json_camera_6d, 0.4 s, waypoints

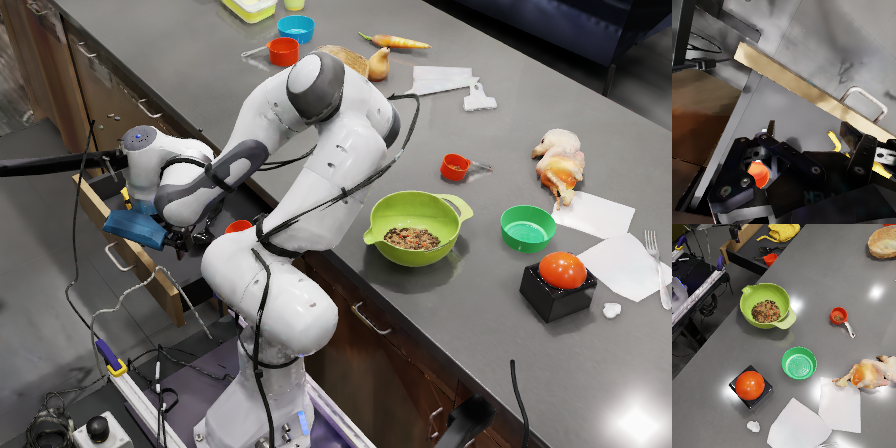R -383 61 1661, -4 65 76, -92 -31 22, 88. Camera 1138, 0 -74 -68
{"arm": {"position": [-0.383, 0.061, 1.661], "rotation": [-0.381, 0.693, -0.612, -0.924, -0.311, 0.223], "gripper": 0.088}}

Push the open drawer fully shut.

{"arm": {"position": [-0.439, 0.090, 1.622], "rotation": [-0.205, 0.785, -0.585, -0.978, -0.190, 0.088], "gripper": 0.088}}
